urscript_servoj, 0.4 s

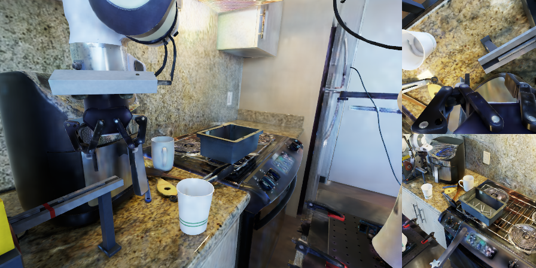R joints 21 22 11 -102 -7 122 67, 552 323 155, 0 -4 -100, 54 84 -3, 56. Camera 205 535 319, 53 -81 -25, -83 -55 3
servoj([0.3719, 0.3833, 0.1853, -1.7818, -0.1243, 2.1276, 1.1701])
rq_move(89)

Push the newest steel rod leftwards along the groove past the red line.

servoj([0.2863, 0.3323, 0.2408, -1.8727, -0.1678, 2.1373, 0.5922])
